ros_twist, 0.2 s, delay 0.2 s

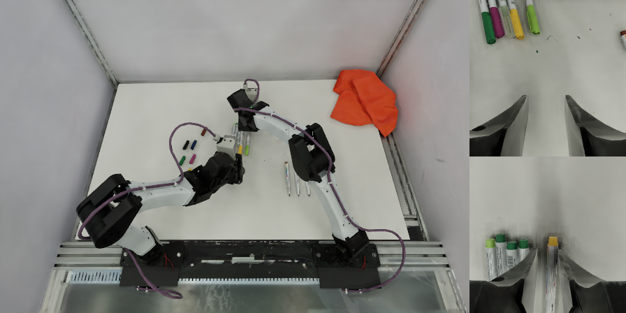R 494 -10 18, 62 -5 -79, -8 -100 0, 22. L 277 33 75, 73 -41 -54, -33 -91 24, 34. Camera -165 10 949, 49 3 -87, 1 -100 -3

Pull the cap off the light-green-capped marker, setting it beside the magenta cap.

right_twist: {linear: {x: 0.000, y: 0.000, z: 0.000}, angular: {x: -0.01, y: 0.02, z: -0.01}}
right_gripper: {position: 0.022}
left_twist: {linear: {x: -0.001, y: -0.001, z: 0.006}, angular: {x: -0.01, y: -0.01, z: -0.01}}
left_gripper: {position: 0.034}
